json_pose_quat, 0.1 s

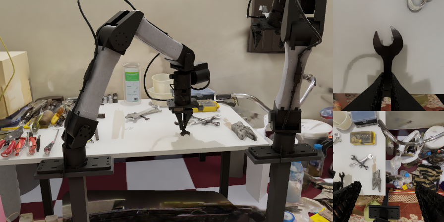R 272 -356 310, 44 2 -90, -2 -100 -3, 94. L 198 -33 47, 9 -3 -100, 0 -100 3, 13. Camera -845 166 456, 94 -13 -32, -14 -99 0
{"right": {"position": [0.272, -0.356, 0.310], "rotation": [0.014, -0.975, 0.013, -0.223], "gripper": 0.094}, "left": {"position": [0.198, -0.033, 0.047], "rotation": [0.014, 0.999, 0.003, 0.043], "gripper": 0.013}}

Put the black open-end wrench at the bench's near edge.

{"left": {"position": [0.195, -0.036, 0.027], "rotation": [0.006, 0.999, -0.013, 0.028], "gripper": 0.000}}
